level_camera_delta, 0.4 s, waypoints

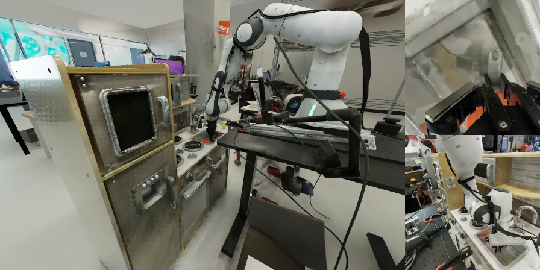R 72 463 1002, 4 100 -1, 49 -3 -87, 18. Camera 428, 0 38 92, 100 0 0

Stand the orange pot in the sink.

R497502503502499501522
